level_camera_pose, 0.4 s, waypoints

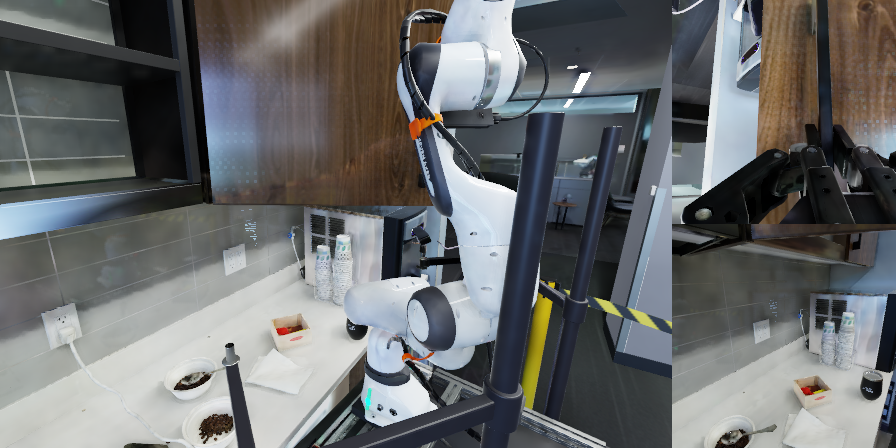R 221 -19 807, 1 55 83, -100 -1 2, 11. Camera 771, 0 25 97, 100 0 0
R555495452501555583400499502011

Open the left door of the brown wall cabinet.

R551495424518556581402500522000
